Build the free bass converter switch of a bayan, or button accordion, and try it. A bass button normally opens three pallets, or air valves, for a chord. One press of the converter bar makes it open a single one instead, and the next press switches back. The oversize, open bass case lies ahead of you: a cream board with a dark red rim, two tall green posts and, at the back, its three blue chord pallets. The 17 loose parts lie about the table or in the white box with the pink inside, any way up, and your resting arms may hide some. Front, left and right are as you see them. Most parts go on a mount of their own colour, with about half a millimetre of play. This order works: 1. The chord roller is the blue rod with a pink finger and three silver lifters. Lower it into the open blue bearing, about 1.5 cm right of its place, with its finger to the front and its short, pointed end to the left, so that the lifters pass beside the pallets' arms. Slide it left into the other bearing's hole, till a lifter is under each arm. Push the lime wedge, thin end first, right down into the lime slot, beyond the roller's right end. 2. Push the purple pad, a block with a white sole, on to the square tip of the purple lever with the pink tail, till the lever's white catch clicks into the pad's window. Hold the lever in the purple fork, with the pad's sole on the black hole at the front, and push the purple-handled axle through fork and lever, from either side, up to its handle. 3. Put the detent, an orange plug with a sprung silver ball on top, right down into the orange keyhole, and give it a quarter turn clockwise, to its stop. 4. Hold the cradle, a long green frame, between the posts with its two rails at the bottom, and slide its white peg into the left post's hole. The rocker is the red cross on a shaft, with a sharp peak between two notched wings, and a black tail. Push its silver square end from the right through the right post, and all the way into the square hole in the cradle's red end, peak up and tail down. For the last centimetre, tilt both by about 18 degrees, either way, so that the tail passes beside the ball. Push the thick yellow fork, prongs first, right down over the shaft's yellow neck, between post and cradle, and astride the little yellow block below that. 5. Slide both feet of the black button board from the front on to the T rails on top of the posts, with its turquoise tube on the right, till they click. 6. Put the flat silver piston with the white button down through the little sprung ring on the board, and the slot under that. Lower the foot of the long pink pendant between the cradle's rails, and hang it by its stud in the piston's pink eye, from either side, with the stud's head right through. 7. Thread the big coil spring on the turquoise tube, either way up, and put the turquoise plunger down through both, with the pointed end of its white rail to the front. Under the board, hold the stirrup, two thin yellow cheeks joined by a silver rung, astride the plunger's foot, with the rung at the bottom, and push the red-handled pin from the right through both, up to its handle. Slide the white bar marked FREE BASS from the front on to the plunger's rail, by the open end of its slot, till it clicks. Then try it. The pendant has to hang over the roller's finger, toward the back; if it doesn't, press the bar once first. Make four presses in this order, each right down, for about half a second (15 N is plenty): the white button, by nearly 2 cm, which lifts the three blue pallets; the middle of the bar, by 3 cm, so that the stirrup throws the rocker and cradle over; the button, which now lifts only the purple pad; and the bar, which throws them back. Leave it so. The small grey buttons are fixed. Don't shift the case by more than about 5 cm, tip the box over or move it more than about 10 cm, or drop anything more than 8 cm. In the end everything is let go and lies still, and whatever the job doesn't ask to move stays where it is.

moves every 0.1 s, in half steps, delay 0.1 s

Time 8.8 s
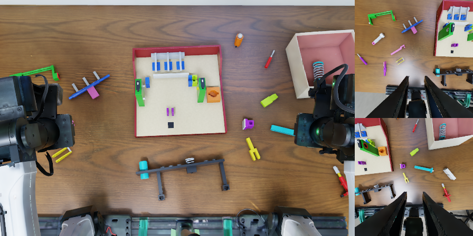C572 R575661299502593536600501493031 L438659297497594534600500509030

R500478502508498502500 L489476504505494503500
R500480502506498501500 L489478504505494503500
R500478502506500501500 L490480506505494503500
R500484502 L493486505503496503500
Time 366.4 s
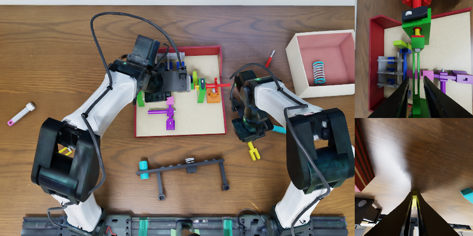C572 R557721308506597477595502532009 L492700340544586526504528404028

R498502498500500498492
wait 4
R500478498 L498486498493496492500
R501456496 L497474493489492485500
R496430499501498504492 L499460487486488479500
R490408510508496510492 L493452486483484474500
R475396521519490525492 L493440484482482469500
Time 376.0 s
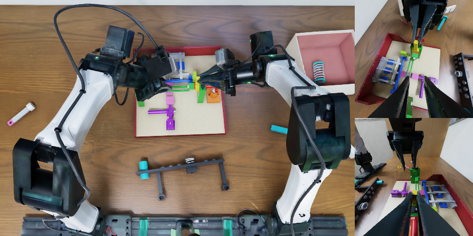C572 R514686345402517494495501600010 L492682334567572519526502403028

R500508500
hold
hold
hold
hold
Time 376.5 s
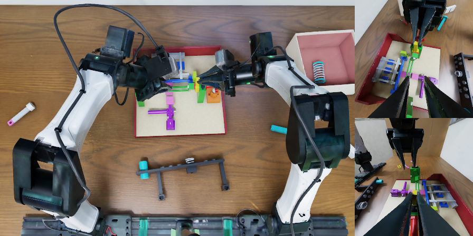C572 R514687345402516494495501600010 L492682334567572519526502403028

hold
hold
hold
hold
R500502500500500502514
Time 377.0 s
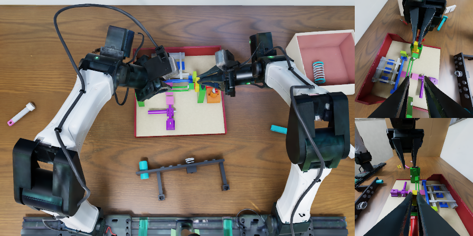C572 R514687345401516494494501600010 L492682334567572519526502403028

R502502500500500500513
R502500500498500500507
R500492500
R500490502
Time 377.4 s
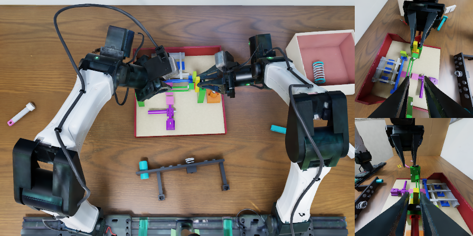C572 R514688344402516494495502600022 L492682334567572519526502403028

R500490502
R520486504
R538484506
R560478517516502503500
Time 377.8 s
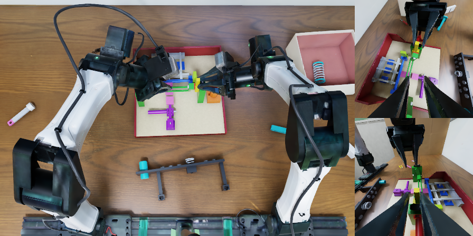C572 R515688343402517493494508599022 L492682334567572519526502403028

R579478522521502505500
R558482523528500504500 L456488503500486502500
R529488525538498504500 L413476503500474502500
R507490516532498503500 L379464502500462500500
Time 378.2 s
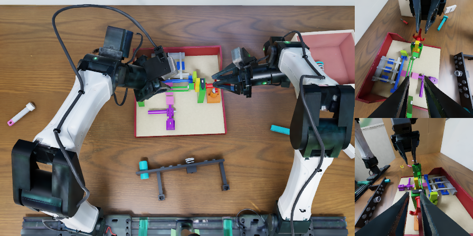C572 R525686344402517494496511599022 L489681334566572521529502404028

R502490511518498504500 L370460496500460500500
R502490509512500503500 L377468483496460499500
R502490511510500502500 L378472477496458499500
R502492509505502503500 L380476467496456499500
